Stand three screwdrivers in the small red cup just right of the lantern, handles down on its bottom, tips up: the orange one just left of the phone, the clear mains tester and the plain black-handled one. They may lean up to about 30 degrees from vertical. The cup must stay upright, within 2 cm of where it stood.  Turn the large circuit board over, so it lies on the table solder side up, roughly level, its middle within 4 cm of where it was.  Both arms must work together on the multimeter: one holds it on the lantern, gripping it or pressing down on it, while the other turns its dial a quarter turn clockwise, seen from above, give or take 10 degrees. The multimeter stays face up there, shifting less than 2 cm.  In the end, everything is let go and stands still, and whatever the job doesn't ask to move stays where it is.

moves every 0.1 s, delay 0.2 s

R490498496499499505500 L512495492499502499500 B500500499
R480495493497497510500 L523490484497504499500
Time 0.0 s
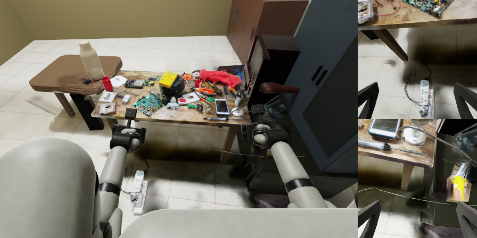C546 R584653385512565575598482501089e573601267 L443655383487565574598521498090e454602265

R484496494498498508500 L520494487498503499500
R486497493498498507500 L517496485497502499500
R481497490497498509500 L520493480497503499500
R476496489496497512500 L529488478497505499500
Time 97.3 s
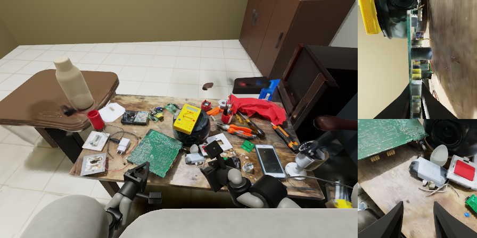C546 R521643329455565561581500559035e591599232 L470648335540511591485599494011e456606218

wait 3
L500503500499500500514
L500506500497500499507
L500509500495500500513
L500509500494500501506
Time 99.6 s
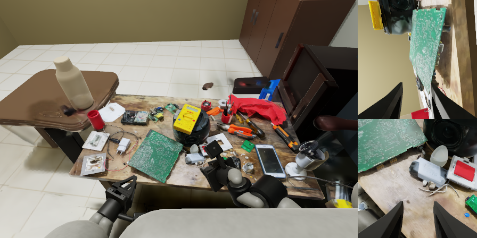C546 R521642329455565561581500559035e591599232 L462642317539524589481597483032e465600201

L499500498
hold
hold
hold
hold
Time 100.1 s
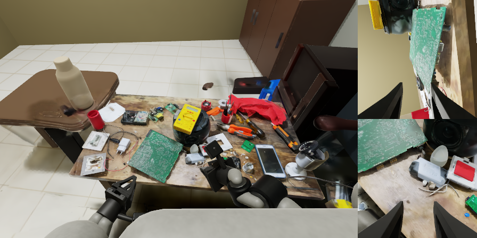C546 R521642329455565561581500559035e591599232 L461642317539524589481597483032e465600201

hold
hold
hold
hold
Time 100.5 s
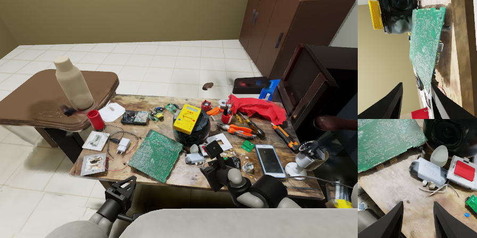C546 R521642329455565561581500559035e591599232 L461642317539524589481597482032e465600201

hold
hold
hold
hold
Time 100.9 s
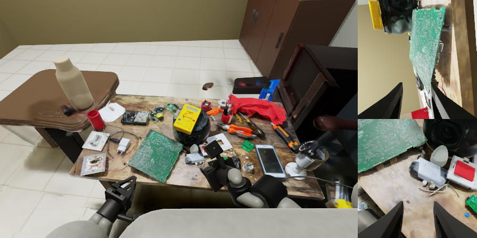C546 R521642329455565561581500559035e591599232 L461642317539524589481597482032e465600201

hold
hold
hold
hold
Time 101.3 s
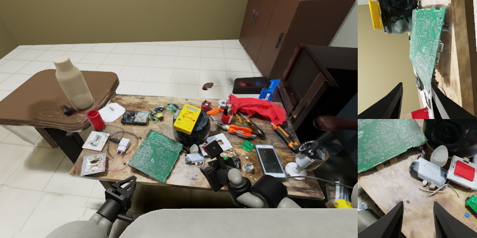C546 R521642329455565561581500559035e591599232 L461642317539524589481597482032e465600201

done
